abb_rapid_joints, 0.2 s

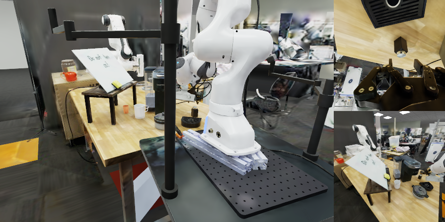R joints -31 25 23 -141 -121 142 151, 487 -106 117, 43 -48 -76, 74 67 -1, 57. Camera -608 432 482, 90 -30 -33, -31 -95 0
MoveAbsJ [-31.1,25.2,23.4,-141.4,-121.0,142.2,150.7], vmax, fine, tool0;
g_MoveTo 56.7;

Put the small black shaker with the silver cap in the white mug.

MoveAbsJ [-31.7,26.9,24.3,-140.6,-121.6,140.8,151.4], vmax, fine, tool0;
g_MoveTo 56.6;
